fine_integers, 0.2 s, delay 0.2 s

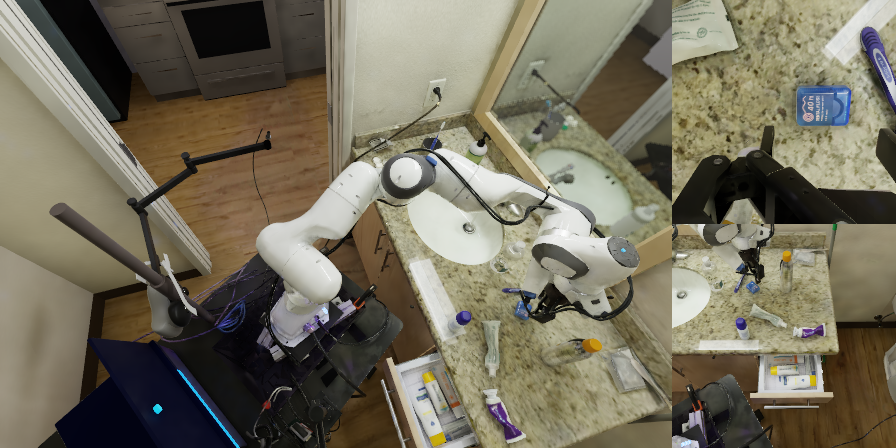R 546 421 83, 0 0 -100, -16 99 0, 75. Camera 296 -186 996, -35 39 -85, 74 67 0
54590,42117,8293,-2530,31283,-67,7540

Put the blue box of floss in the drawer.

54767,42378,5025,-2905,31248,-75,7597
